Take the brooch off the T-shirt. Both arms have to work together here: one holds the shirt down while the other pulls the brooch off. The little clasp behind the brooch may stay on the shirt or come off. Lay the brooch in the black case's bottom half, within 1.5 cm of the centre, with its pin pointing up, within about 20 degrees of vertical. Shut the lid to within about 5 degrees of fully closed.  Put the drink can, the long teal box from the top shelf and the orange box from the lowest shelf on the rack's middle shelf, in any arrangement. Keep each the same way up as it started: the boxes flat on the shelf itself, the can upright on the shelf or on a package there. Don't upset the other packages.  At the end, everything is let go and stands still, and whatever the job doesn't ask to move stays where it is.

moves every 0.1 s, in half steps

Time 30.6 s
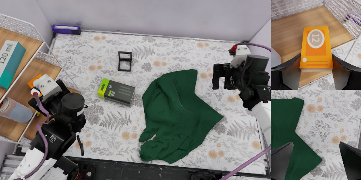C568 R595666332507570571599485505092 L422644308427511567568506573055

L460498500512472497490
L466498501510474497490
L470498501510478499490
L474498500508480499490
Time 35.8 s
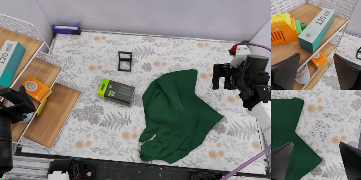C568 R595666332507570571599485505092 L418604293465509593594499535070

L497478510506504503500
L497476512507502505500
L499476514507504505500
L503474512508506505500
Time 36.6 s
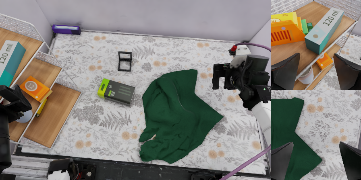C568 R595666332507570571599485505092 L414605293460510591592500540070

L513472511510510505500
L511474509508510503500
L509480507506508503500
L506486503504504502500
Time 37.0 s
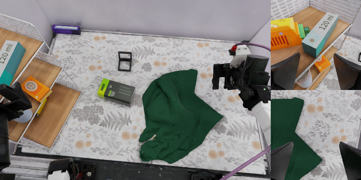C568 R595666332507570571599485505092 L416602294464507593593500536070

L502490502
L500492498
L498496496
L498496496
L500496496
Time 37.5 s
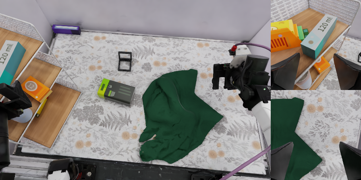C568 R595666332507570571599485505092 L416602295465506593594500535070

L500498496
hold
L496504498
L498504498
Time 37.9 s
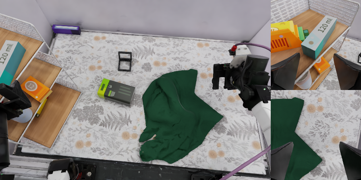C568 R595666332507570571599485505092 L416601295464505593593500536070

L498504498
L500504500
L500504500
L500504500
L493512515
L484518527498496498500
L481520538
L484524550498498498500
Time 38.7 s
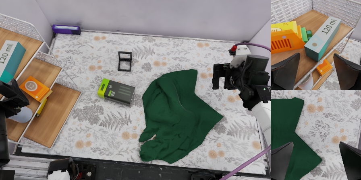C568 R595666332507570571599485505092 L414601296461506592592500539070

L494522549
L500516542
L511510533502508500500
L520506526504510500500
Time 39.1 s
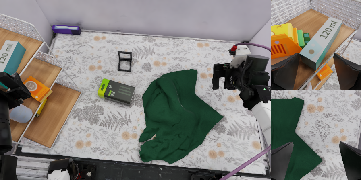C568 R595666332507570571599485505092 L413603301462507592592501538070

L522508526502512500500
L523510528502512500500
L516512527500510500500
L517514531500508500500
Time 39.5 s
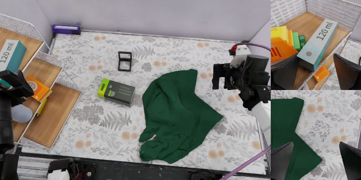C568 R595666332507570571599485505092 L415603303465505593593500536070

L517514533498510498500
L517516533498510498500
L512516527498506498500
L512514521500506498500
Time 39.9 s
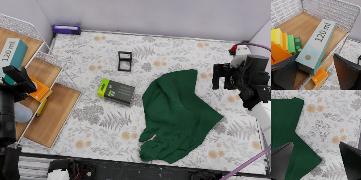C568 R595666332507570571599485505092 L416603306467506594594501533070

L511510513
L509512511
L509512509
L507512509
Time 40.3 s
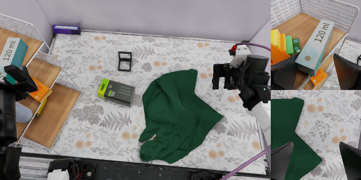C568 R595666332507570571599485505092 L417604307467506594595500533070

L507510507
L504506504
L504500502
L504500502
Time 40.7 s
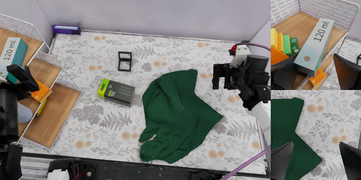C568 R595666332507570571599485505092 L417605308468506594595500532070

L504500502
hold
hold
hold
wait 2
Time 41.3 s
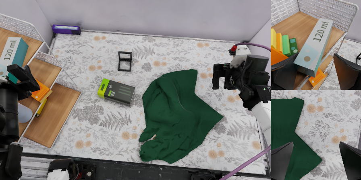C568 R595666332507570571599485505092 L417605308469506595595500532070

L500500498498500500460
L500500498498500502460
L500500498498500502460
L496500496500498502465
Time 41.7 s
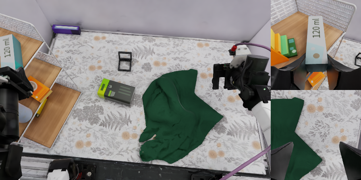C568 R595666332507570571599485505092 L418605308470506595595499530035

L496500496500498502467
L496500496498498502467
L496502500498498502467
L496502500
L496500496
L499488492
L503476486
L532474475498502500490
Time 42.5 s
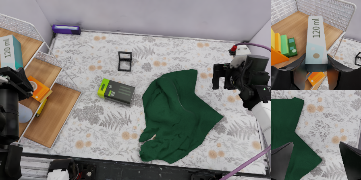C568 R595666332507570571599485505092 L418605308470507595595500530035

L559472465500504500490
L553474467
L547478464506496499490
L535478459508488497490
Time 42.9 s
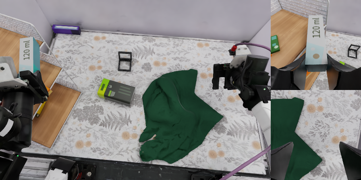C568 R595666332507570571599485505092 L432605306479510597598504521035

L535476459508488495490
L540476458507488493490
L531474459509482491490
L523470462511480491490
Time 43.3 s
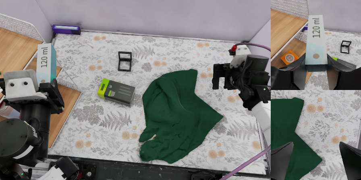C568 R595666332507570571599485505092 L444604300486508599599505513035

L528496475509478491490
L521522486507472491490
L511526489507474491490
L504552502505474493490
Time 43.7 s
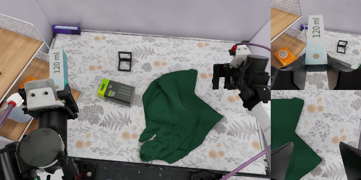C568 R595666332507570571599485505092 L451607297482507598598504518035

L491564513507472493490
L486574519507472493490
L482574524507472491490
L474562522511472487490
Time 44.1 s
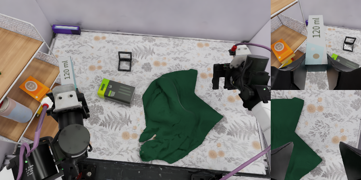C568 R595666332507570571599485505092 L452621300473507596596509527035

L474554522511472485490
L479536516511478487490
L481526514511482489490
L483522512511482489490
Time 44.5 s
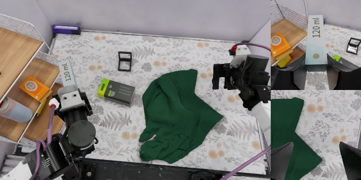C568 R595666332507570571599485505092 L450630303466506594594506534035

L481526512507482491490
L479522510505484493490
L483516508505486493490
L485518507506486495490
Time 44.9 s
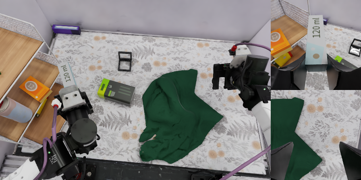C568 R595666332507570571599485505092 L449634305462505592592504538035

L486516505504488496490
L484514505504488496490
L484514505504488498490
L486516505504488496490
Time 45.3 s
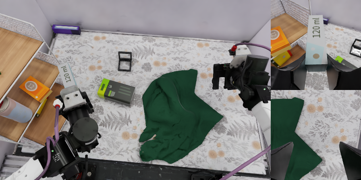C568 R595666332507570571599485505092 L448636306460505591592503540035

L488510503504490498490
L488502501504490498490
L488500501504490498490
L486500499502490498490
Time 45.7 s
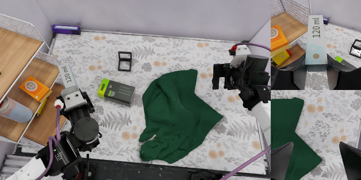C568 R595666332507570571599485505092 L448637306459505591591502541035

L486500499502492498490
L488500499502492500490
L488500499502492500490
L492500499
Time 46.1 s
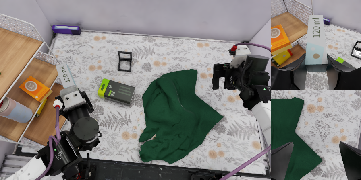C568 R595666332507570571599485505092 L447637306456504590590502544035

L496500500
hold
hold
hold
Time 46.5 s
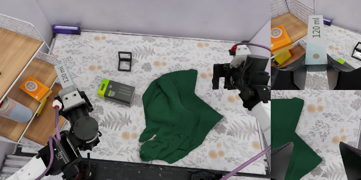C568 R595666332507570571599485505092 L447637306455504589589501545035

hold
hold
hold
L479506514498486500490
L454512528498472500490
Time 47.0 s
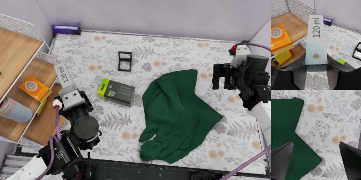C568 R595666332507570571599485505092 L445638307452504588588502548035

L435514540500458500490
L431510542502456498490
L436506544506456495490
L434500544507456493490
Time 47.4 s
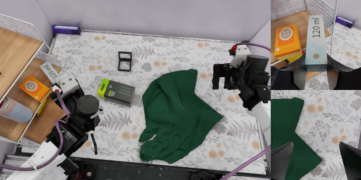C568 R595666332507570571599485505092 L433643314432505573573508567035

L438494550511458493490
L446484551515464493490
L456482546515472493490
L465486541510480495490
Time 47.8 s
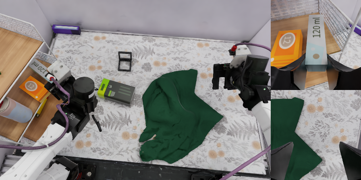C568 R595666332507570571599485505092 L425645320420504560560504580035

L475488536506486497490
L483490532502492498490
L486492527
L490494525500498500490
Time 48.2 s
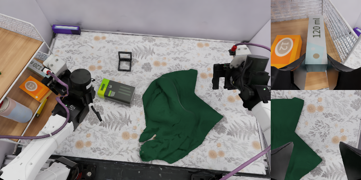C568 R595666332507570571599485505092 L420644325415503552552501585035

L492496525
L496496522498500500490
L500502518
L501508516
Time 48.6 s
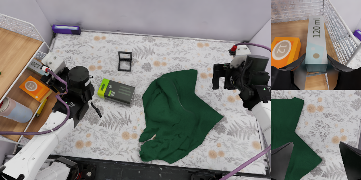C568 R595666332507570571599485505092 L419645326414503550550500586035

L503510514496506500490
L505510512496506500490
L505510512494506501490
L505510510494506501490
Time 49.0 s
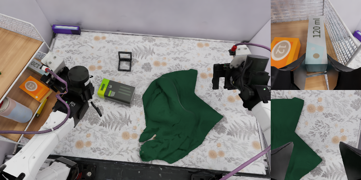C568 R595666332507570571599485505092 L419644327413503550550500587035

L505510510494506501490
L505510510494506501490
L505510508494506501490
L505510508494506501490
L505510508494506501490
L505510508494504501490
L505508508494504501490
L505508508496504500490
L505508506
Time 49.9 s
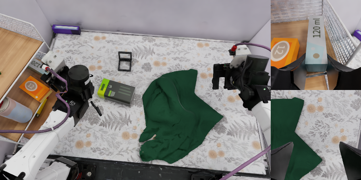C568 R595666332507570571599485505092 L419645327414503550550500586035

L504508502
L504508502
L504508502
L502508502
L502508502
L504508502
L502508502
L502508502
L504508502
L504508502496504500514
L502508502498504500512
L502508502496502500512
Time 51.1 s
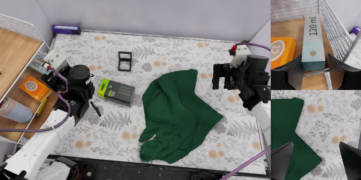C568 R595666332507570571599485505092 L420646329415505553553503585045

L497496492
L495494490
L495494490
L495494490
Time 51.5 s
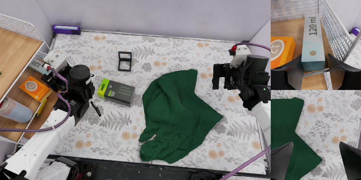C568 R595666332507570571599485505092 L420646329415505553553502585046

L510492481500504502500
L526492472500512502500
L539492464500518502500
L549490462500522502500
L553488467498528502500
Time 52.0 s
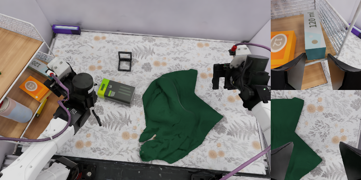C568 R595666332507570571599485505092 L425646324421505561561502579046

L556488473498532500500
L559488481498538498500
L561486491500542496500
L564486498502544496500
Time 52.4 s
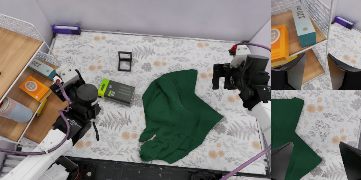C568 R595666332507570571599485505092 L434647322434507575575504566046

L565486504502548496500
L567486506502550496500
L567484508503550494500
L567480510503548494500
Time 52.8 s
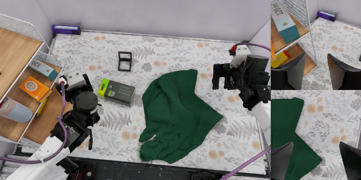C568 R595666332507570571599485505092 L443648322454511588589505546046

L561480511505544493500
L555478509505538493500
L539476505508528495500
L532472503510522495500
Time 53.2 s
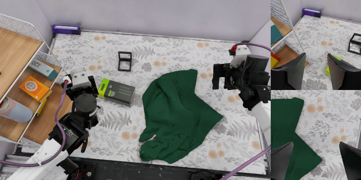C568 R595666332507570571599485505092 L450650323470515594595505530046

L528470504510520495500
L528470504509518493500
L528468504509518493500
L526466504511518493500
